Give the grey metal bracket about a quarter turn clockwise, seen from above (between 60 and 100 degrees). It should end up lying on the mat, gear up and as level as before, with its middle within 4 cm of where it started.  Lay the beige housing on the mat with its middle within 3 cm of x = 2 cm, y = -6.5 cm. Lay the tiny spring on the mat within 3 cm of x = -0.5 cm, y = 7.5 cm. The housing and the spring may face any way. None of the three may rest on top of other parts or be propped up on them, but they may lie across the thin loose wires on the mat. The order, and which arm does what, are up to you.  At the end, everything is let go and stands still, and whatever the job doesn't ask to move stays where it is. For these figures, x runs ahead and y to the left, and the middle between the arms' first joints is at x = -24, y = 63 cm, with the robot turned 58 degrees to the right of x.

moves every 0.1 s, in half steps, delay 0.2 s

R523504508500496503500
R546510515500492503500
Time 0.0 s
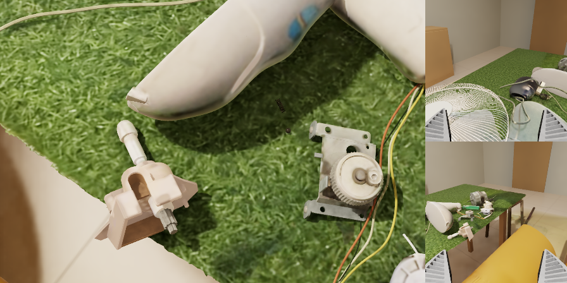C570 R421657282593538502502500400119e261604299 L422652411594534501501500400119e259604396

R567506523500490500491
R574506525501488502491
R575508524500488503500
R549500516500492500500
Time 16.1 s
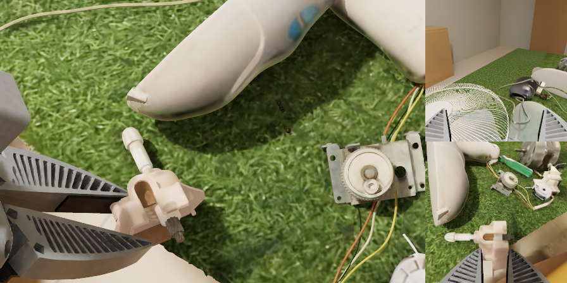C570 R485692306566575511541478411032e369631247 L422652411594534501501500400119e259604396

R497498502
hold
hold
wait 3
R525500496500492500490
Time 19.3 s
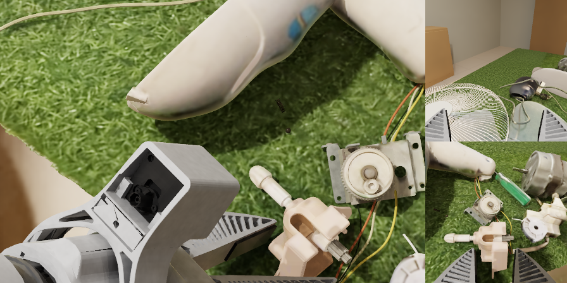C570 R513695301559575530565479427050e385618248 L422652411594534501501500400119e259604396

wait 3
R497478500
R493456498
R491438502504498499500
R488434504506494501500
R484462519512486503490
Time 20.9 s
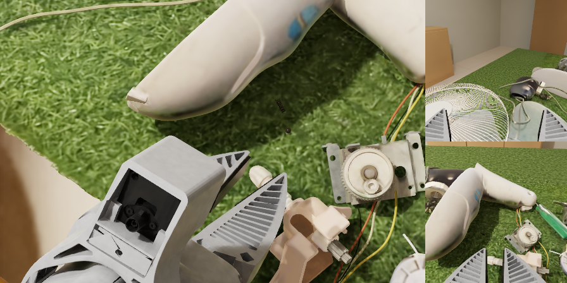C570 R507687315542566563584497447019e388616249 L422652411594534501501500400119e259604396

R503530538509496498500
R501526532506498498500
R500520527506498498500
R496514515
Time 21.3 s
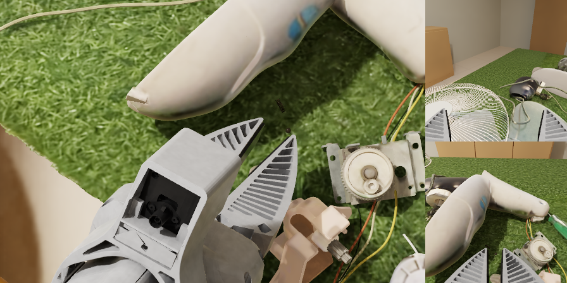C570 R509690322541559570587499450017e391620258 L422652411594534501501500400119e259604396

R495512514
R497514512503500500500
R498514514e501514524
R498512511504500499500
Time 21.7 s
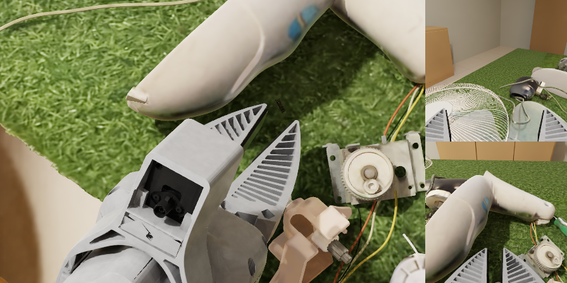C570 R510693325541557571587500451017e392621262 L422652411594534501501500400119e259604396

R492516513
R496514511
R498508511503498500500
R499506508
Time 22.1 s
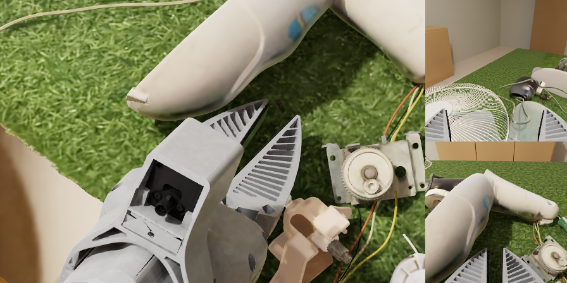C570 R510695327541555572587500450017e392623266 L422652411594534501501500400119e259604396

R502500506
R500498503
Re496502491
hold
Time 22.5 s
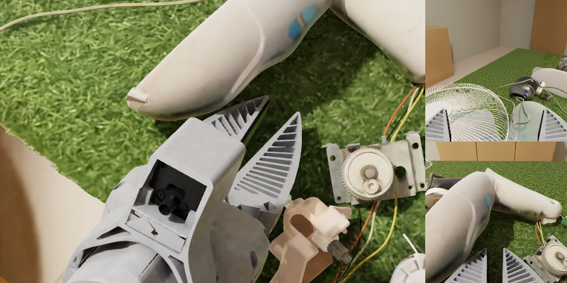C570 R510696328541555573587501451017e393623268 L422652411594534501501500400119e259604396

R504490502
R502494503
hold
hold
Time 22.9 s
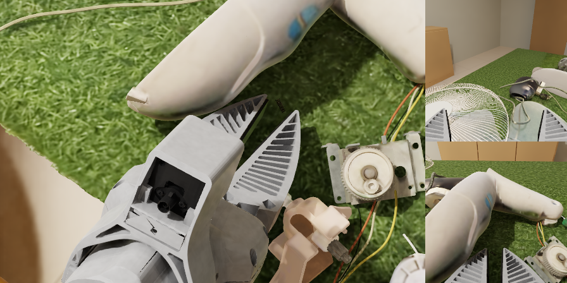C570 R510696328541555573587500451017e393623268 L422652411594534501501500400119e259604396

hold
hold
hold
hold
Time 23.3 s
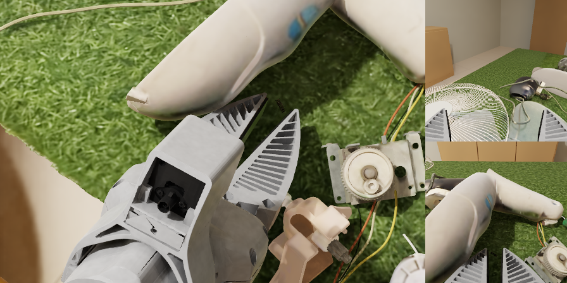C570 R510696329541555573587501451017e394623268 L422652411594534501501500400119e259604396

R502502506
R507504512
R505502514
R502502513e500502507
R501504512
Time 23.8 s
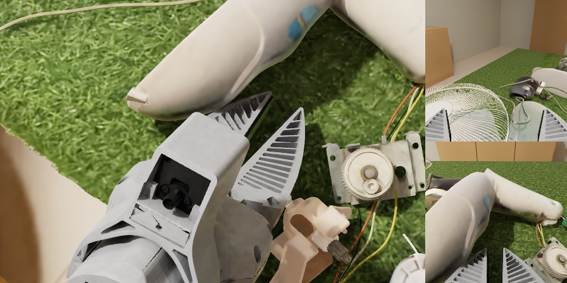C570 R511696330541554573587501451017e394623270 L422652411594534501501500400119e259604396

R505500514
R504500512
R502502509
R500504507
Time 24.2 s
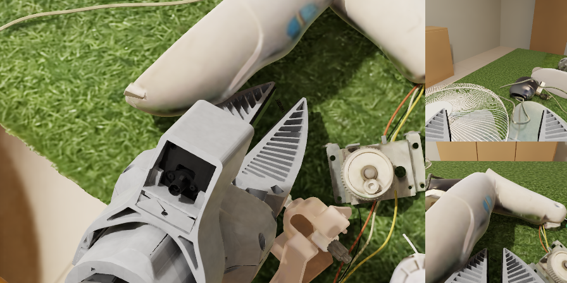C570 R511697331541555573587501451017e395622272 L422652411594534501501500400119e259604396

R499506506
R498508504
R498506504e497506502
R495504504e495506496
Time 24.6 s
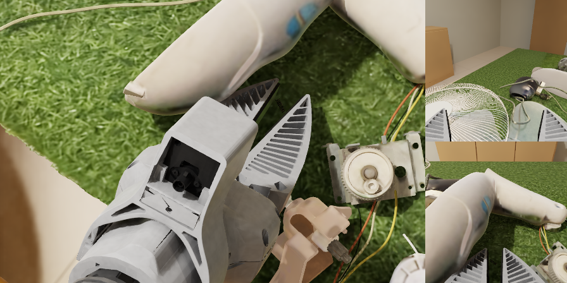C570 R512697332541554573587501450017e396622274 L422652411594534501501500400119e259604396

Re492508496
R493510500
R493510500
R496506501e494506495
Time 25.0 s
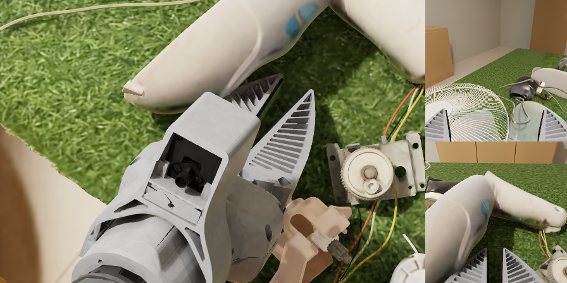C570 R513697333541554573587500451017e397622275 L422652411594534501501500400119e259604396

R496504501
Re493506498
hold
R495506504
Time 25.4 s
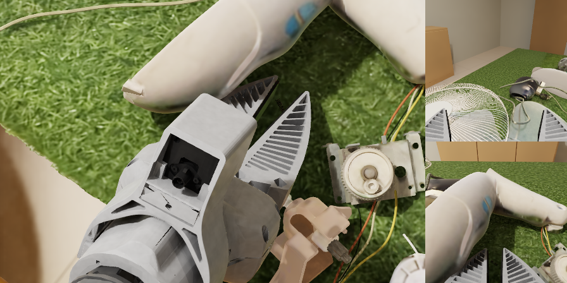C570 R512697332541554573587500451017e397622275 L422652411594534501501500400119e259604396

hold
Re494506495
Re494506495
Re493508498
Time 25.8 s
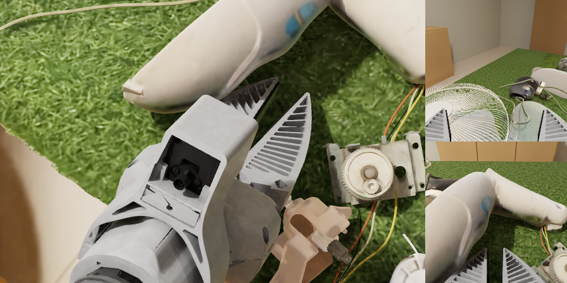C570 R512697333541554573587501451017e397622275 L422652411594534501501500400119e259604396

Re493508498
Re492508496
Re492508496
R498498497e490504477
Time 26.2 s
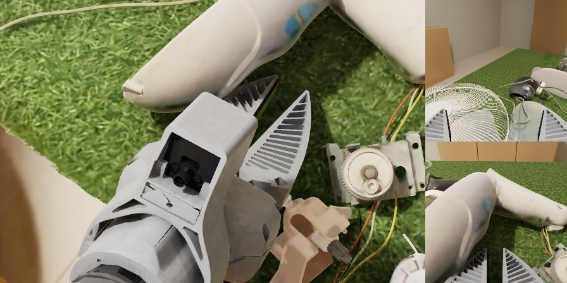C570 R512697333541554573587501451017e397622275 L422652411594534501501500400119e259604396

R496494495e488504467
R498494494
R502496496
R502498499
